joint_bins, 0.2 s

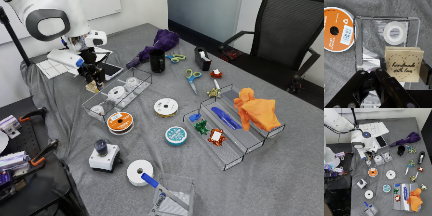R joints 12 0 -13 -154 -1 154 -22, 413 -4 130, 0 0 -100, -36 93 0, 52. Camera 257 -722 612, 40 62 -67, 81 -58 -5

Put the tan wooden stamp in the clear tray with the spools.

127 131 127 128 130 131 126 35
